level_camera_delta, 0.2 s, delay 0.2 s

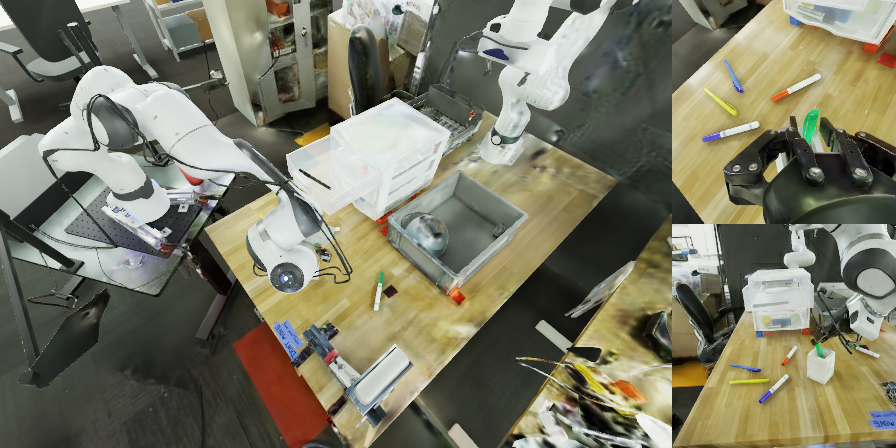R -77 797 494, 9 72 69, 95 14 -27, 31. Camera 924, 0 81 59, 100 0 0

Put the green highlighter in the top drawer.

R506513512500507499501
